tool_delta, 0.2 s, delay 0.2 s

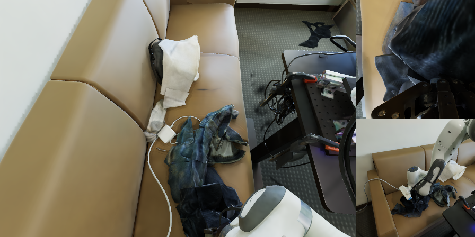R 131 626 -83, 1 100 3, -100 1 -1, 0. Camera 789, -1 89 45, 100 1 0

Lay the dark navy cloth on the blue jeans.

R469493408502478501499
